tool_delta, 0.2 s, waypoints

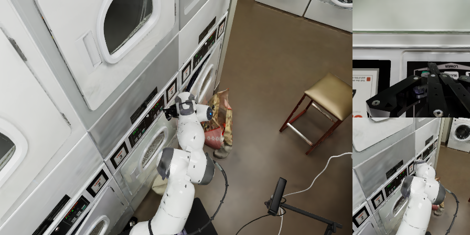R -69 1302 873, -70 56 44, -53 1 -85, 0. Camera 2260, 0 84 54, 100 0 0

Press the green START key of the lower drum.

R497500505499499499501
